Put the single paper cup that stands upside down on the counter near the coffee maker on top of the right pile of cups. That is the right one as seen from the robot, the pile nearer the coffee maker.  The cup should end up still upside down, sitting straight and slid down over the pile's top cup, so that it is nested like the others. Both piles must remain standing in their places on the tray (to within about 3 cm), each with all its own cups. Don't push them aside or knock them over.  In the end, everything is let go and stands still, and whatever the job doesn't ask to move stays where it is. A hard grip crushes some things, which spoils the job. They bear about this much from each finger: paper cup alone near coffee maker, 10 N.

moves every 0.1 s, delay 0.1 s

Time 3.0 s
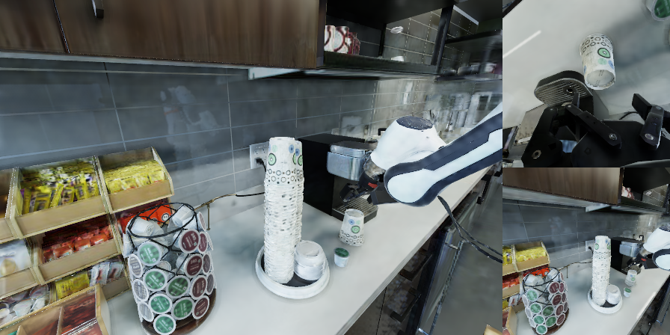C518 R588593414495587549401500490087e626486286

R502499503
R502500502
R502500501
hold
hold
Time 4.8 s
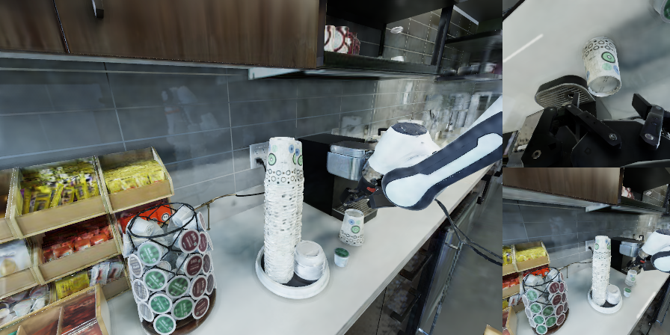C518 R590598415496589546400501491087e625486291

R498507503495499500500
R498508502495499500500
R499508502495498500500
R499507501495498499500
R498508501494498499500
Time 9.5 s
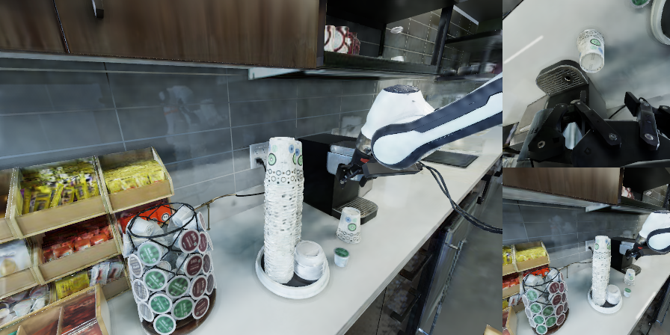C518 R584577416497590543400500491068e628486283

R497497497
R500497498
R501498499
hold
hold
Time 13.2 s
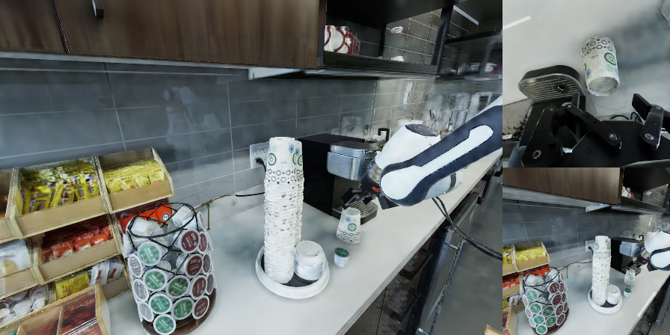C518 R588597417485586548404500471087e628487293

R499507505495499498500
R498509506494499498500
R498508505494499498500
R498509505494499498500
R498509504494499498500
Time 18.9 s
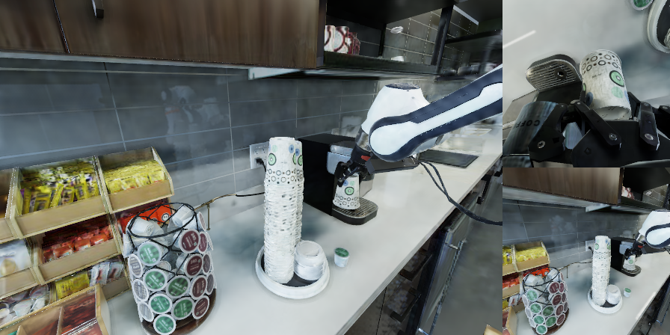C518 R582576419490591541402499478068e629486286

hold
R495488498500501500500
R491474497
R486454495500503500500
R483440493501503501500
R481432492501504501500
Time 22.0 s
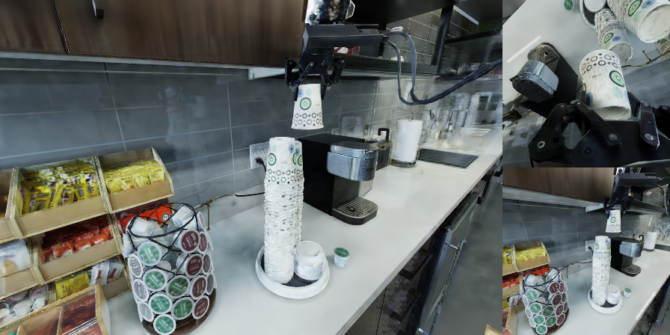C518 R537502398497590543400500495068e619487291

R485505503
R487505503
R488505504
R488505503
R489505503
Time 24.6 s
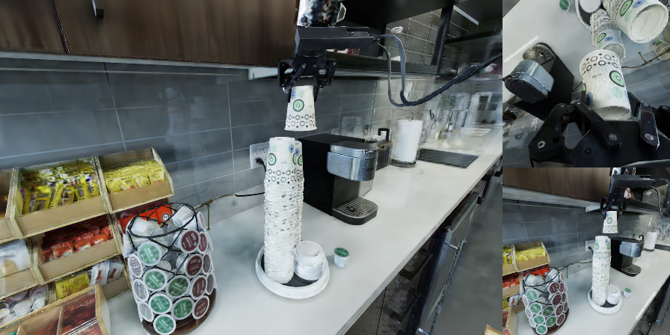C518 R533504398496591542400499493068e617487294

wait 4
R497501500500501500500
R494502499
R493502498
R490503497500502500500
R488503497500503500500
R488504497500504500500
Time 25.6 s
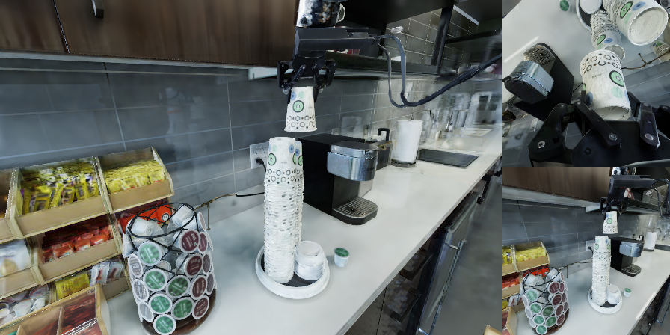C518 R533504398496591542400500492068e617487294

R488504498500504500500
R488504499501505500500
R489504500501505500500
R488504500501505500500
R488505500501504500500
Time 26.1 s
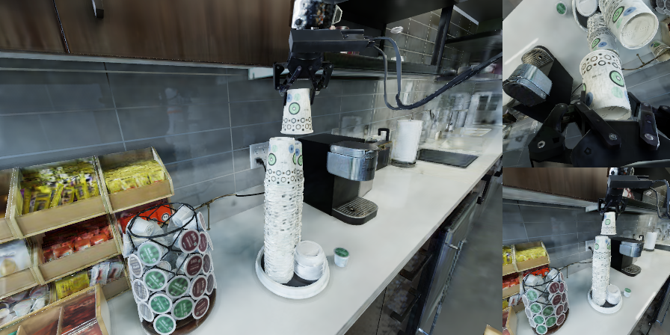C518 R530505396497591542400499495068e616487294

R489505500501504499500
R490507501501504499500
R491508501501505500500
R492508502500505500500
R493508502501504500500
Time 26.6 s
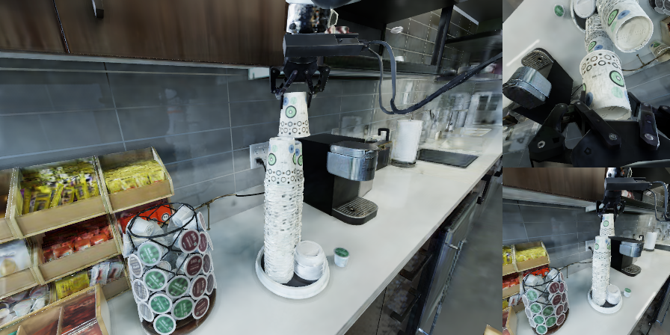C518 R528508395498591541400499497068e616487294

R493509503501504500500
R493508503501503500500
R493509504502503500500
R493509504502502500500
R493508504503502501500
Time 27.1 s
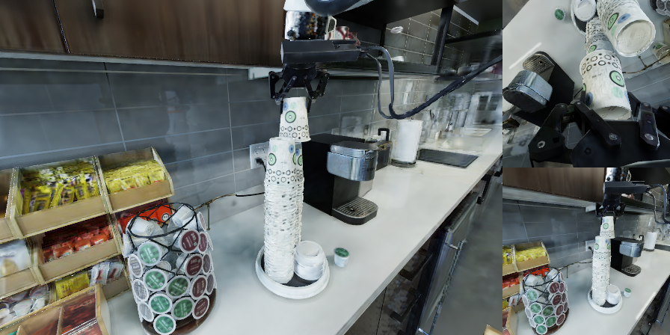C518 R528511394500592540400500498068e616488294

R492508505503502501500
R493508504503502501500
R494508503503502501500
R495510503503502501500
R495509503503502501500
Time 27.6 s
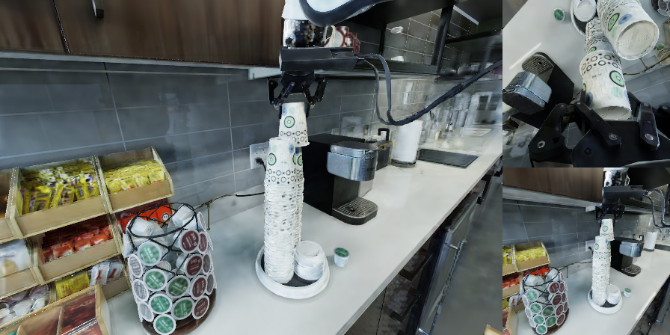C518 R527514395500592540400501498068e616487294

R496507502503502501500
R496507502503502502500
R496507503503502502500
R496506503503502502500
R497507503503503502500
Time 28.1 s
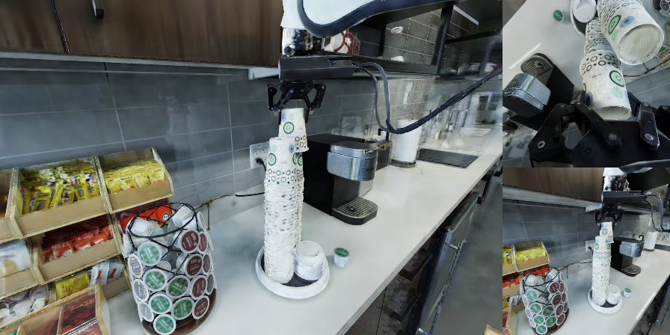C518 R527518394500592540400501498068e616487293

R497507503503503502500
R497507503503502502500
R497507504503502502500
R497507504503502502500
R497506504503502502500
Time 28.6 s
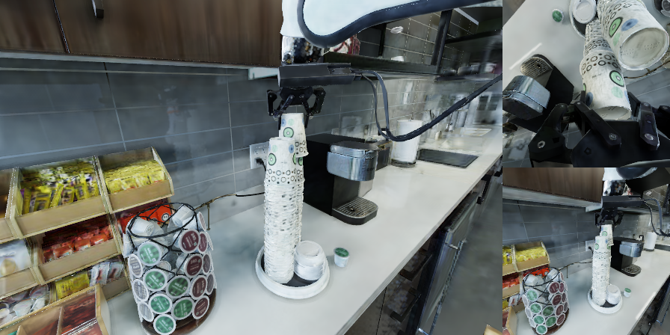C518 R527521394500592540400501498068e617487292

R497507503502502502500
R497507503502502502500
R497506503502502502500
R497507503502502502500
R497507502503502502500
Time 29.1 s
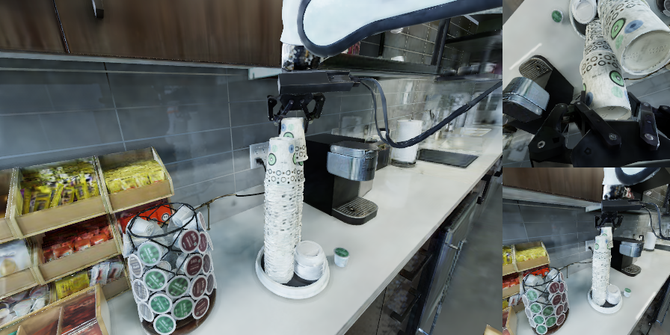C518 R527524395500592540400501498068e617487292

R497507502503502502500
R497507502503502502500
R497507502502502502500
R497506503502502502500
R497507503502502502500
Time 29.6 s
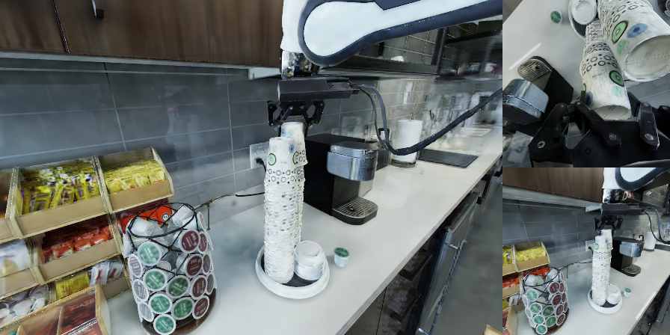C518 R527527394500592540400501498068e618487291

R497508503502502502500
R497507502502502502500
R497507502503502502500
R497507502503502502500
R497506502503502502500
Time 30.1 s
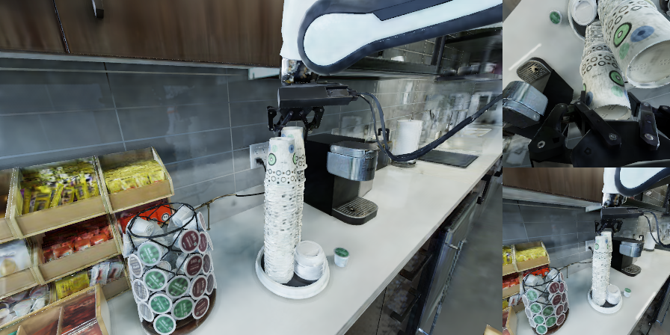C518 R527531395500592540400501498068e618487291

R498506502502502501500
R498506502502502501500
R498506503502502501500
R498506503502502502500
R498506503502502502500
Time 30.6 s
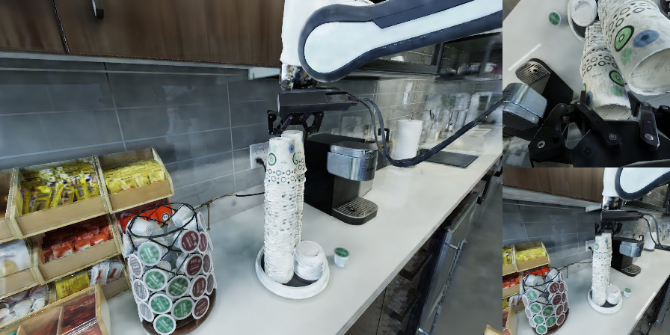C518 R527533395500592540400501498068e618487290

R498506503502502502500
R498506502502502501500
R498507502502502501500
R498509502502502501500
R498510502
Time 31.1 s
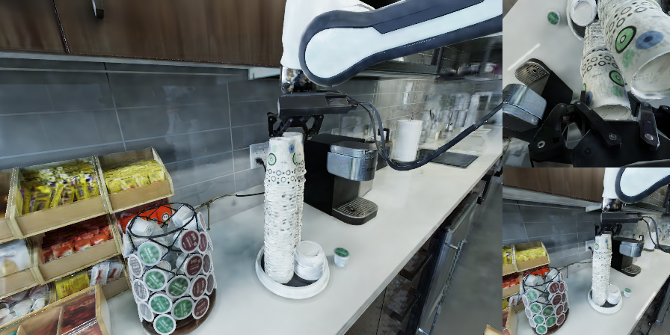C518 R526534395499591541400500498068e618487290

R498512502
R498513502
R500500500500500500500
hold
hold
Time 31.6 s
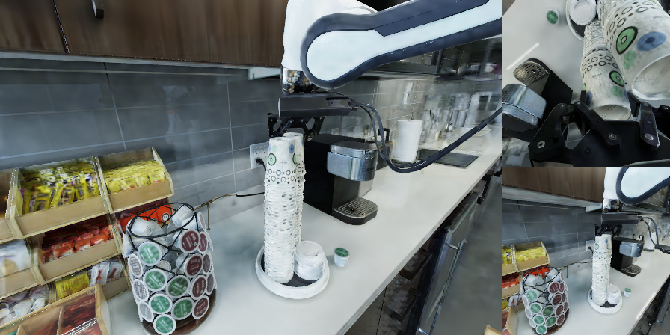C518 R527535395499591541400499498068e619487290

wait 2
R499501500500500500520
R499501500500500500520
R499501500500500500517
R498500500500500500508
R498499500
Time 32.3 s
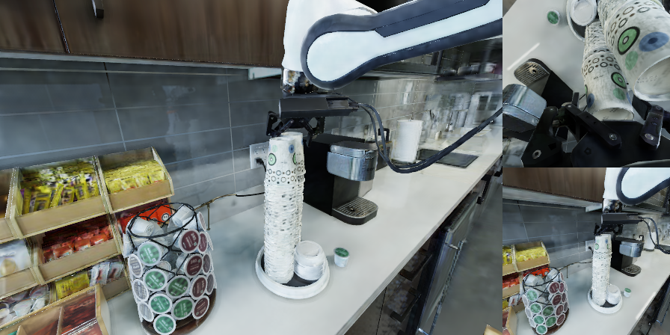C518 R527535395499591541400500498087e619487290

R498499500
hold
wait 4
R500491498
R500483494
R500470488
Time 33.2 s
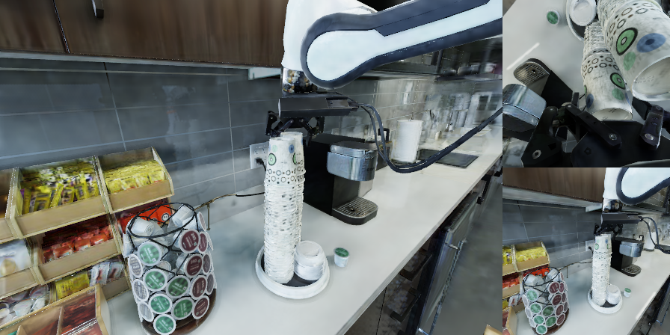C518 R527534394499591541400500498087e619487289

R501460482
R501455479
R501454477
R500460479
R500466482
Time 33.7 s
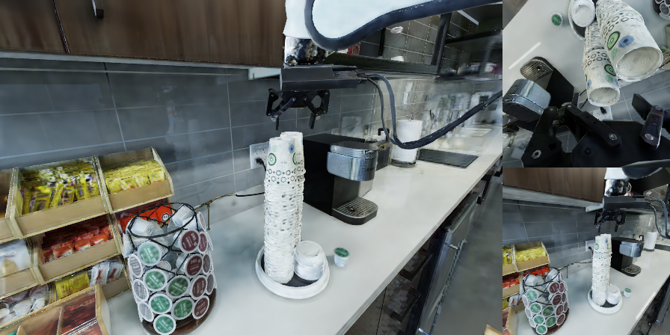C518 R527518388499591542400500499087e619487288

R499479488
R499489493
R498497496
R498500497
R498501497
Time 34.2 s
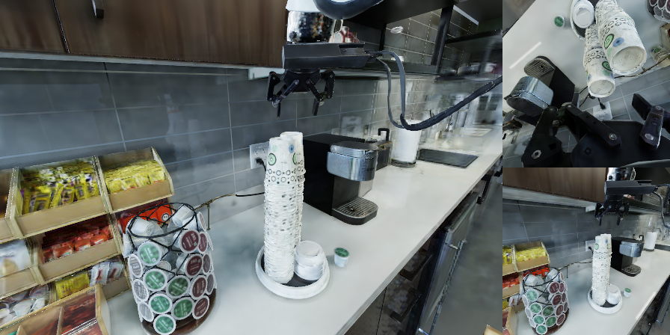C518 R528513386499591542400500499087e620487288

R498500498
R498500499
hold
hold
hold
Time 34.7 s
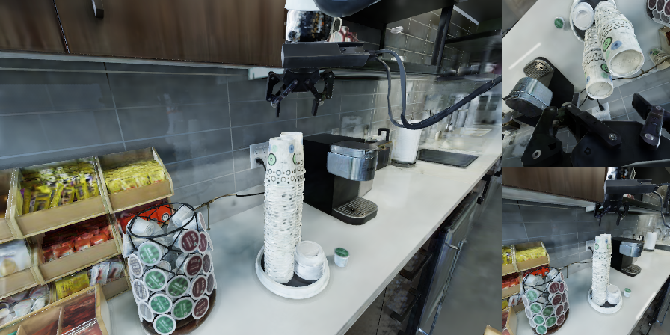C518 R527513385499591541400500498087e619487288

hold
hold
hold
hold
hold
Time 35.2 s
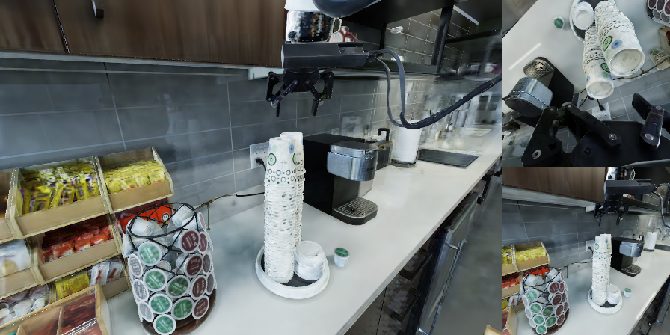C518 R527513385499591541400500498087e619487288

hold
hold
hold
hold
hold
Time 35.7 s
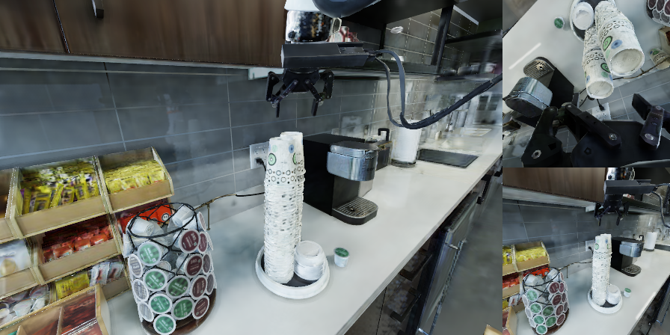C518 R527513385499591541400500498087e619487288

hold
hold
hold
hold
hold
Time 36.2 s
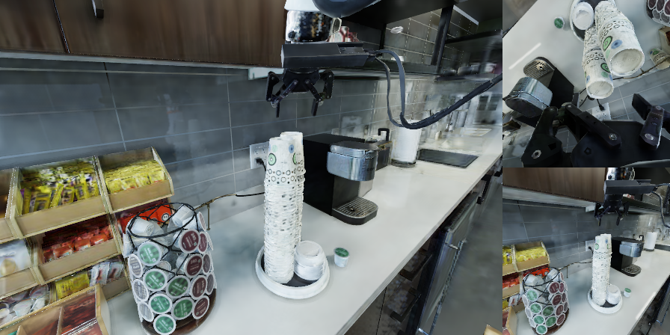C518 R527513385499591541400500498087e619487288

done
